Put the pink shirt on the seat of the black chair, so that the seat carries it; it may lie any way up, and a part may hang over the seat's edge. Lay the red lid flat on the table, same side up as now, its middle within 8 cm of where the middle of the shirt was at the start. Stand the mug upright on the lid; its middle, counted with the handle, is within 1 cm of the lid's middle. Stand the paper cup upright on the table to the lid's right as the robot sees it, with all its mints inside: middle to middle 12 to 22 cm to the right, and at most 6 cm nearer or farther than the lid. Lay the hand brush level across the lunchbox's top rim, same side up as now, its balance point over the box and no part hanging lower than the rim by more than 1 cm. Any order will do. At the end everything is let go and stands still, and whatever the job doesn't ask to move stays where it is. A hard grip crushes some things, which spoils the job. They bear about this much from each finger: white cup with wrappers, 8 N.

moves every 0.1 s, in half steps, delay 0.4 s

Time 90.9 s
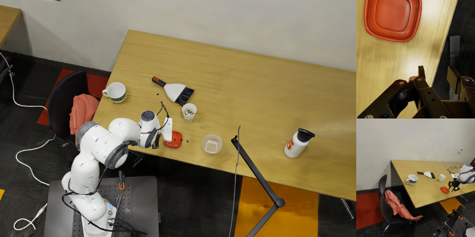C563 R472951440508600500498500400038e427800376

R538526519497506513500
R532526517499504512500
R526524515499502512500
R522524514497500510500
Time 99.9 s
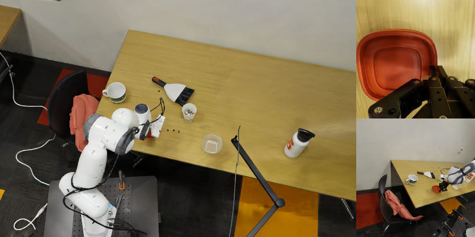C563 R451967459499600500472500404007e428811393

R413468501500506500493
R428468498
R426468498500506500493
R423468498500506500493
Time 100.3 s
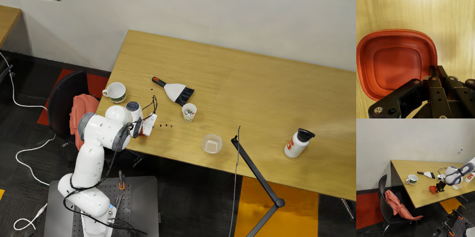C563 R441967462499600500470500405007e424811395

R415470502500506500493
R431470497
R427470499500506500493
R426470501500506500493
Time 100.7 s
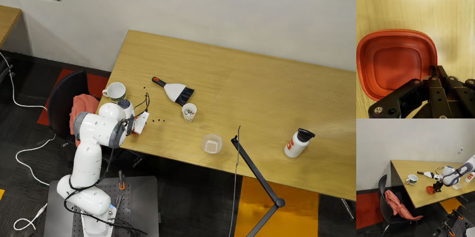C563 R428966465499600500468500405007e418810397

R417470506500508500493
R434470504
R433476508
R437480509498506499493
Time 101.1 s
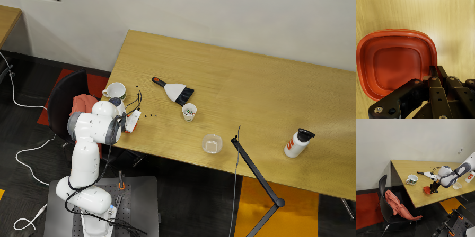C563 R416966468499600500466500406007e413810399

R449484506
R463500502
R476514499
R491526495
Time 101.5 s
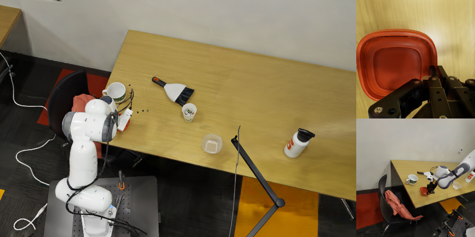C563 R405966470499600500464500407007e408810400

R498530496
R501528498
R503518500
R502510501
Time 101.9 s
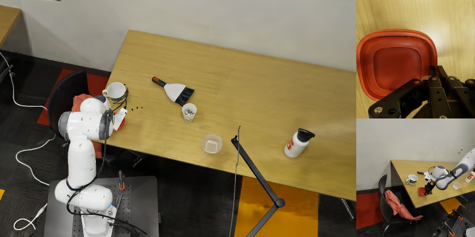C563 R398966472499600501463500407007e404810402

R502506501
R502506501
R503508500
R501510498
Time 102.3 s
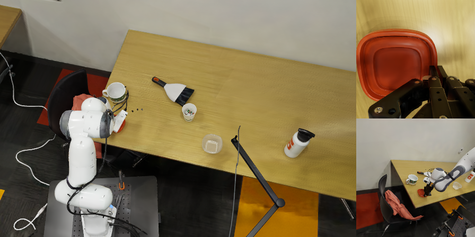C563 R397972471499600499462499408007e404814405

R501504498
R501498498501500498514
R501496498501500498513
R501498496500500500513
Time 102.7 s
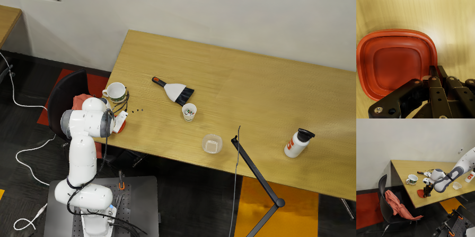C563 R397974471499600499462499408007e404816407

R501496496
R501494496
R501494496
R501494496
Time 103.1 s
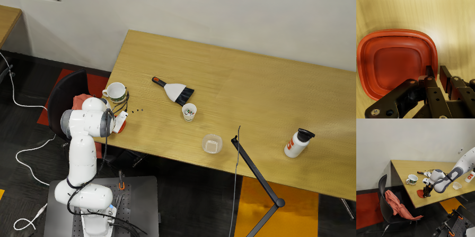C563 R397975472500600500462500408018e404817407

R501494496
R501494496
R501494496
R501494496
R501494496
R501494496
R501494496
R501496496
R499496494
R496496495
R496496495
R497496498
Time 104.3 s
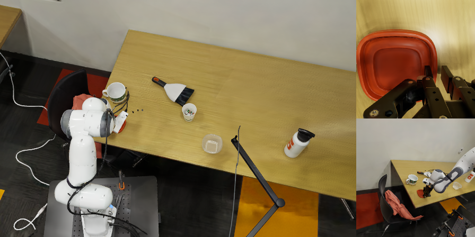C563 R398975472500600500461500408020e404817407

R498496499
hold
hold
hold
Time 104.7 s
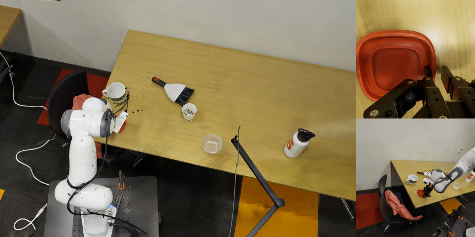C563 R398975471499600500461500408020e404817407

hold
hold
R502472501
R502444501
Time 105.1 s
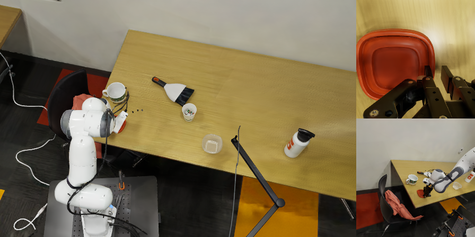C563 R397974471499600500462500408020e404816407

R524422501504510501500
R547410501510520503500
R572430498514530505500
R588454495516534505500
R579476496516532505500
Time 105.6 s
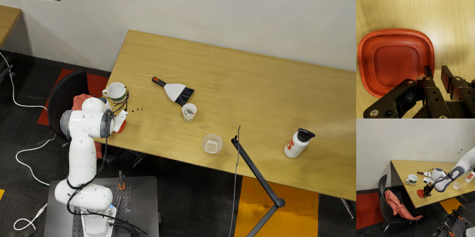C563 R398971472499600500462500408020e405814405

R577488502519532508540
R575492508521534509540
R565494510521532506540
R574492512521534506540
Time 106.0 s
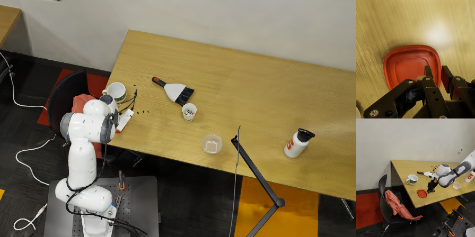C563 R409961472498600505449503414020e408807397

R577490515524536506540
R567490514521532506536
R576490513521534506527
R580490514522536504517
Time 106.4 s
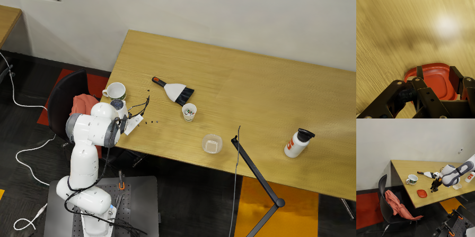C563 R421960471497599513435508424047e414806394

R573494516522532504508
R576496516522534504500
R581498517521536506500
R572502518521534506500
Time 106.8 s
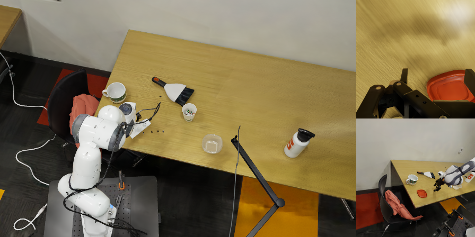C563 R432958471497598521423511437083e420806392

R578504520521536506500
R583504524522540507500
R574504525521538509500
R579504529522540507500
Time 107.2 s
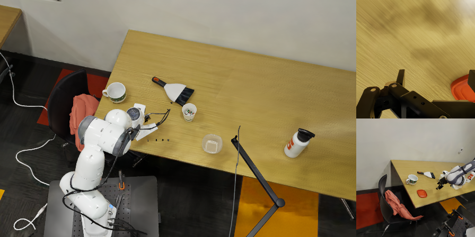C563 R445955471499596530414514451087e427807388

R587502532524542508500
R578504533522540507500
R584504532523542510500
R589504532524544508500
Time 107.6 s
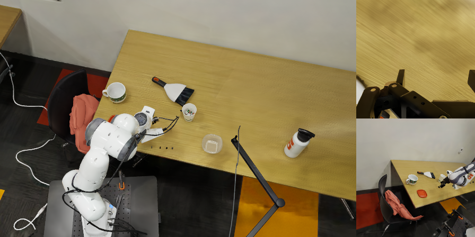C563 R455954470502593536408515464087e433808385

R581504533524540508500
R587504532524540508500
R592504531524542508500
R585504531523540510500
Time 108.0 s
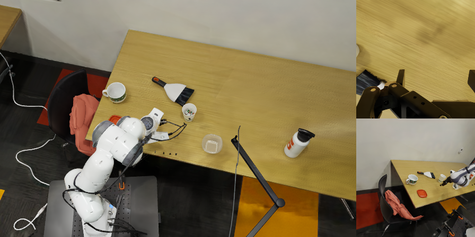C563 R468952471507590543402515484087e440810381

R591504530524542508500
R593504530524544508500
R585506528522540507500
R582506528522538507500
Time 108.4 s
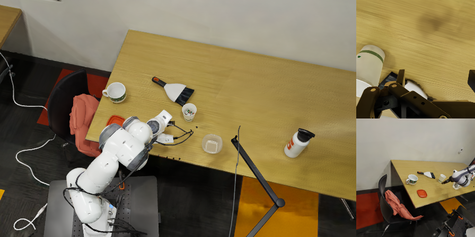C563 R480951472512586549401513502087e445814379

R575508528522536507500
R569508526519532508500
R560510524518530506500
R550510521515524504500
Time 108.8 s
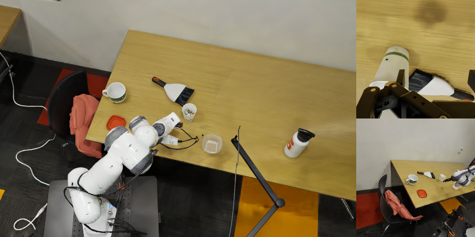C563 R490949472518583552402510518087e450817377

R542510520515522504500
R535512520513520503500
R534512519512518504500
R532512517510518503500
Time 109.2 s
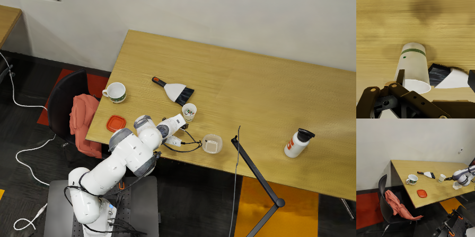C563 R500948474523580555405506532087e453820376

R533512516510518503500
R533512516512518501500
R529512515512516501500
R523514513509512502500
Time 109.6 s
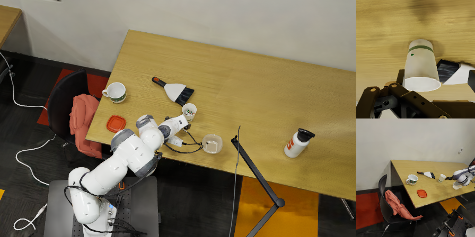C563 R504948474525579556407504537087e455822376

R517516514509510502500
R515514514507510501500
R512514514507510501500
R512514514507510501500
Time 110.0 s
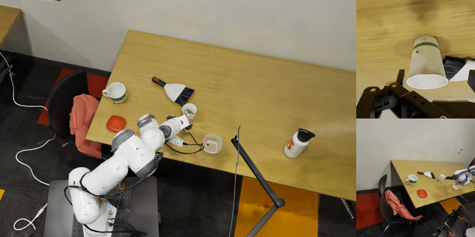C563 R506947475527578557409502541087e455822376

R509514512504508501500
R505512509
R504506508
R502500504
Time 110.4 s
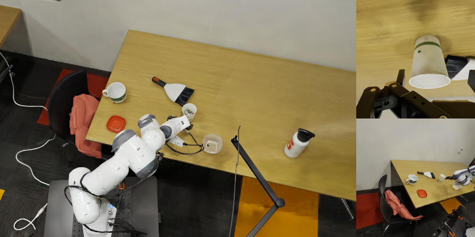C563 R507948475528577557410502543087e456823376

hold
R502498497
R502498494
R501498493
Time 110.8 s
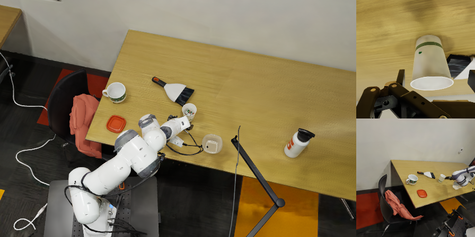C563 R508950477529576558411500545087e457826377

R501498493
R499496494
R498496496
R497494498
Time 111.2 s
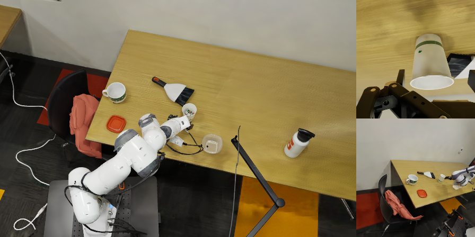C563 R508950477530576558411500545087e457826378

R497496498
R497496498
R495498496
R495500496
R494502495
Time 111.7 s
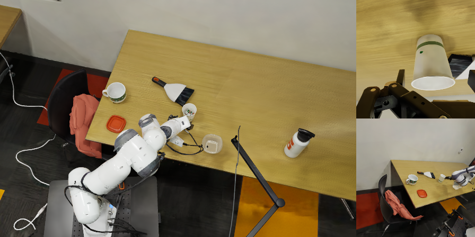C563 R509950477530576558411501545087e457826378

R494502495
R495502496
hold
hold
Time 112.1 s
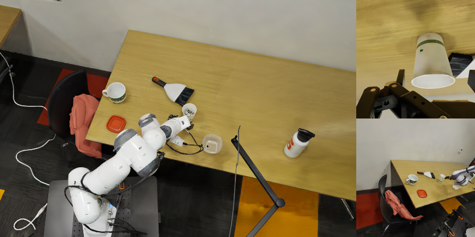C563 R509949477530576558411501545087e457826378

hold
hold
R508516522
R516532545
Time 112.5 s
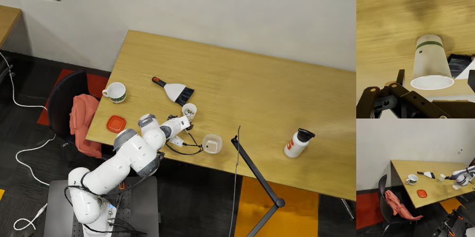C563 R508949476530576557411501545087e456826378

R522544563
R528552578
R531558577
R536562571
R531552552
R531548545
R529546541
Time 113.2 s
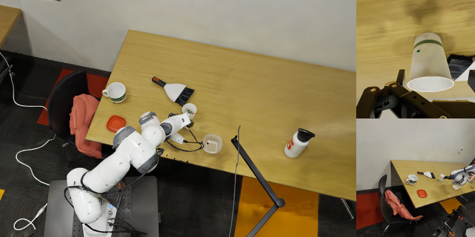C563 R509952482529577556411501545087e455828383

R529542538
R524538534
R521536532
R519536528
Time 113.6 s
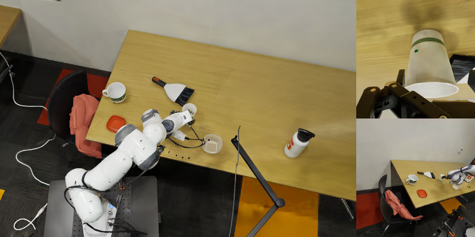C563 R511956488529577557410501545087e456834387

R519536528
R519538528
R519538528
R517536524
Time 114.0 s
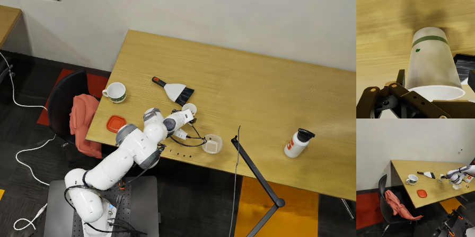C563 R513959491529577557411501545087e456838390

R515532519
R513530515
R511528511
R510526510
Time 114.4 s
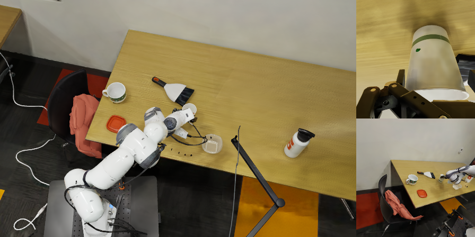C563 R515961494529577557410501544087e456840391

R510526510
R508522509
R508516506
R506508505
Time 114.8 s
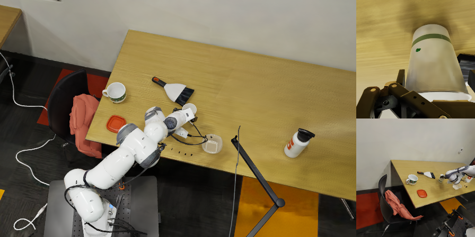C563 R515961495530577557410501545087e456841392

R503500502
R502496501
R498496499
R498496496
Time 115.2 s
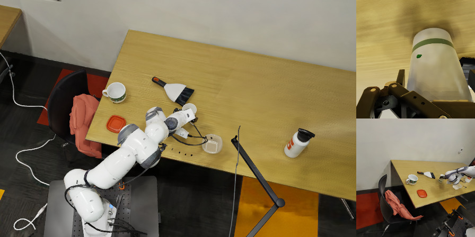C563 R516964496529577557411500546087e456845393

R498498496
R498498496
R498498496
R498498496
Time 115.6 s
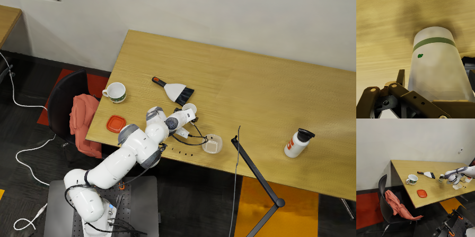C563 R517965496530576557411500546087e457846393

R497498498
R497498498
R498498496500500500495
R498498496500500500495
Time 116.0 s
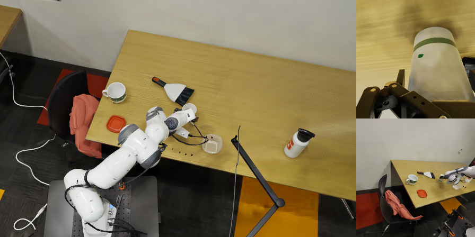C563 R517965496530576557411501545087e457846393

R497498498
R497498498
R497498498
R497498498
R498496496
R498496496
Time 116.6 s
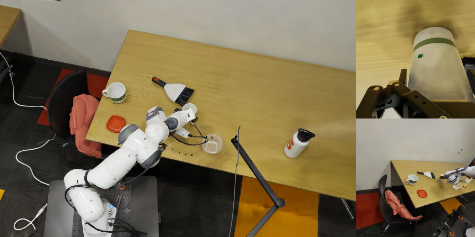C563 R517965496530576557411501545082e457846393

R500496497
R500496497
R501488498
R501480498
R501474498
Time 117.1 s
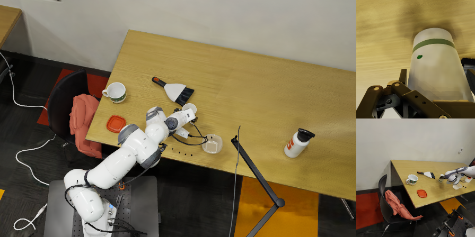C563 R516965496530576557411501545082e457846393

R501470498
R498468499
R498468499
R498460499
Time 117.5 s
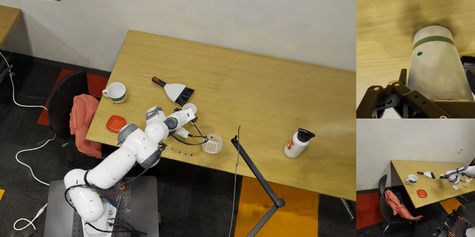C563 R516963496530576557411501545082e456844393

R498454499
R498464499
R497476498
R496490499
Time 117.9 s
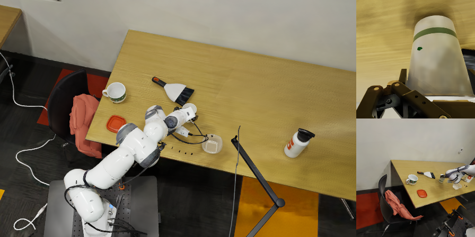C563 R517959496531576558411502545082e456841392

hold
hold
hold
hold
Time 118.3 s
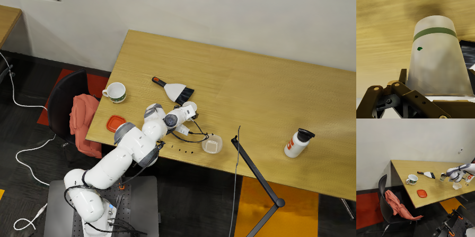C563 R517954496531576558411502545082e454837391

R503496502
R503496502
R503498502
hold
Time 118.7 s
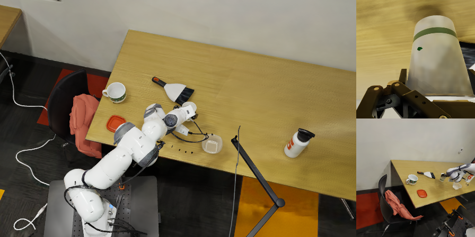C563 R516954496530576557410502545082e454836391

hold
hold
R477488500500498500500
R453474499500496500500
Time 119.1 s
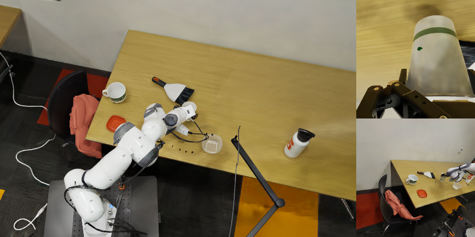C563 R516953496530576557411501545082e454836391

R424470497500488500500
R401466494500482500500
R403470491501482498500
R403478485502476497500
R404484481502472497500
R411488481504472495500
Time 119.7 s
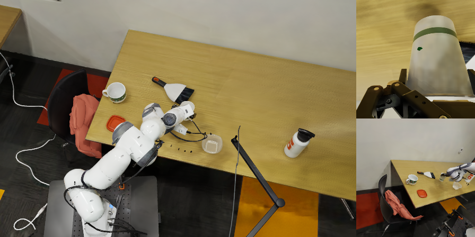C563 R513952496528577557410500544082e453834391

R409486483504470495500
R405484485505468494500
R409482490506468492500
R406480490508466493500
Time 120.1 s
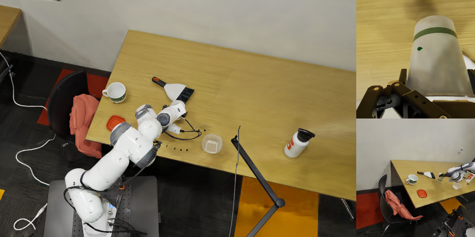C563 R498950496520578559406499534082e452829388

R405480492508466493500
R412480492508468493500
R411480494508468493500
R408478494508466493500
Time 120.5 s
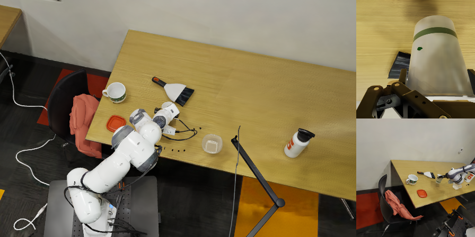C563 R483951493510578561402498519082e454827382

R412478495508468493500
R410478496508466493500
R408478497506464495500
R416478498506466495500
